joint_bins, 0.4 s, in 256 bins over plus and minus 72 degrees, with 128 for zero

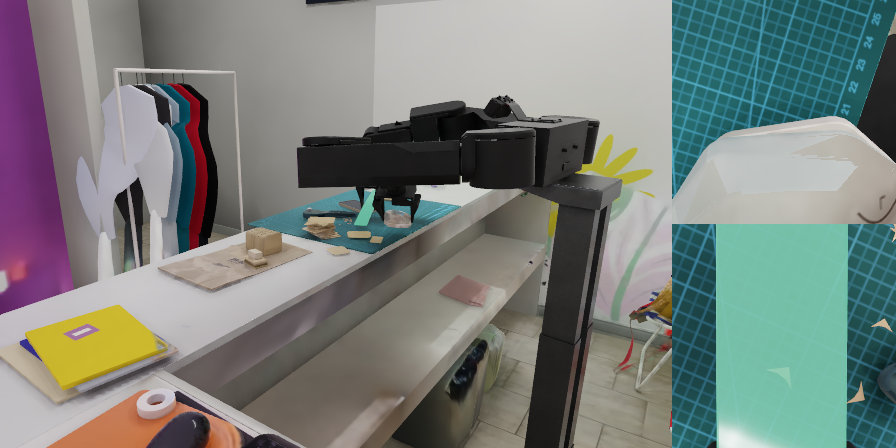R joints -92 11 110 -40 -4 79 -32, 560 -115 33, -17 29 -94, 87 50 0, 38. L joints 85 -26 -97 114 86 23 -64, 370 -3 56, 12 -31 -95, -91 -41 2, 79. Camera -391 1124 441, 63 -72 -29, -75 -66 0

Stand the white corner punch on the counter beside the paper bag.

121 130 135 124 117 128 131 0 129 97 127 138 127 121 129 96
